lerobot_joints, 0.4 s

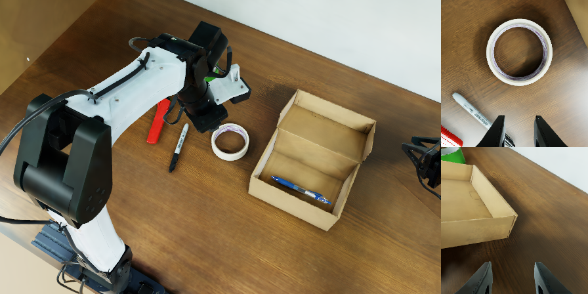R joints -7 133 93 -14 -62 -42, 535 -162 102, 38 85 -37, 88 -45 -14, 33. L joints 1 98 77 -58 8 29, 356 232 131, 19 -15 -97, -48 -87 4, 22. Camera 1 10 811, 41 23 -88, 49 -87 0
{"right_j1.pos": -6.7, "right_j2.pos": 132.5, "right_j3.pos": 93.4, "right_j4.pos": -13.6, "right_j5.pos": -62.4, "right_j6.pos": -41.6, "right_grip.pos": 34, "left_j1.pos": 0.8, "left_j2.pos": 97.6, "left_j3.pos": 76.8, "left_j4.pos": -57.5, "left_j5.pos": 8.1, "left_j6.pos": 29.0, "left_grip.pos": 22}

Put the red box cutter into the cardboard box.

{"right_j1.pos": -6.7, "right_j2.pos": 132.5, "right_j3.pos": 93.4, "right_j4.pos": -13.6, "right_j5.pos": -62.4, "right_j6.pos": -41.6, "right_grip.pos": 34, "left_j1.pos": 17.9, "left_j2.pos": 97.0, "left_j3.pos": 73.0, "left_j4.pos": -51.7, "left_j5.pos": 1.4, "left_j6.pos": 5.6, "left_grip.pos": 22}
